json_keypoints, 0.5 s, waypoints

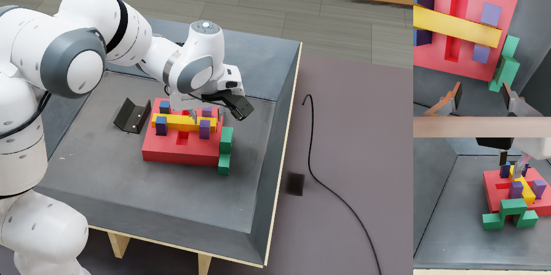R 518 -211 167, 0 -1 -100, 41 -91 1, 61. Camera -331 -448 1076, 64 18 -75, 27 -96 0
{"arm": {"points": [517.4, -210.2, 286.7, 501.5, -173.8, 166.4, 534.4, -248.1, 167.0]}}

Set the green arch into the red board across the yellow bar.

{"arm": {"points": [527.3, -258.4, 270.4, 519.1, -218.4, 150.6, 535.2, -296.7, 150.1]}}
